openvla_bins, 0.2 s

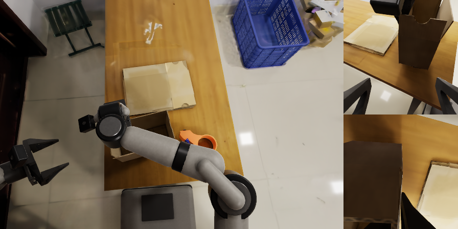R -168 36 692, -7 33 94, -27 -92 30, 3. L -335 116 614, 76 -31 56, 52 81 -26, 79. Base. Camera 848, 4 -31 -95

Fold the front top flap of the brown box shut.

125 129 132 129 127 127 0 127 135 127 128 126 126 228 128 128 128
